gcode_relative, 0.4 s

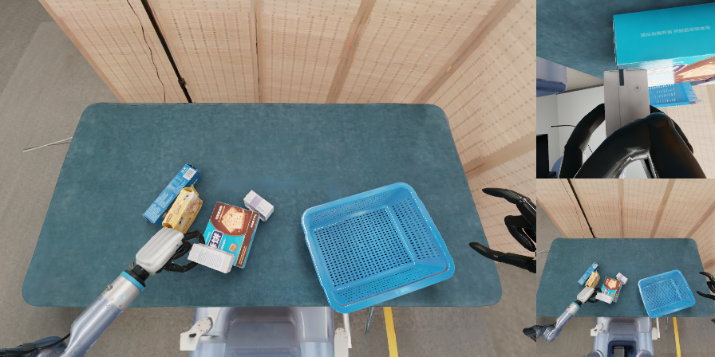R 360 -387 335, 44 66 -60, 71 16 69, 100, tips -26 71 136, -32 156 134, -34 78 85, -46 79 69, -62 78 62. L 304 168 95, -16 -82 -54, 96 -26 12, 39, tips 21 94 116, 39 128 134, 37 79 83, 48 81 66, 63 82 57. Camera 263 -12 733, 38 1 -92, 3 -100 1

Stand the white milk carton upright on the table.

T2 G91 G1 X-1.4 Y20.7 Z32.4 A15.5 B-8.9 C-6.9 S0.0
